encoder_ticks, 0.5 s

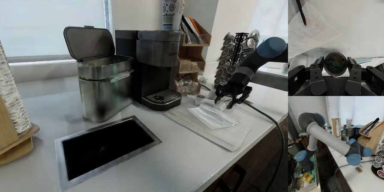R joints -225 -60 92 -83 -60 34, 526 -167 35, -2 74 -67, -100 -1 2, 47. Camera 271 471 320, 74 -53 -41, -57 -82 4
-518,1360,3096,1106,1367,2430,47

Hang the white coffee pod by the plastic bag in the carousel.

-567,1237,3153,947,1339,2791,6
